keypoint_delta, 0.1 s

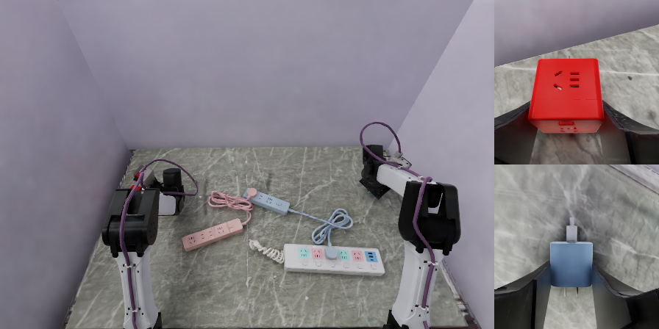R 489 802 575, 60 72 34, 48 0 -88, 42. L -402 789 536, -93 20 29, 31 2 95, 60. Camera 823, 0 75 66, 100 0 0

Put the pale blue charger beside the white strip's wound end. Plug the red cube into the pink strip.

R498446480503494492468496568 L496437493504535468523532549
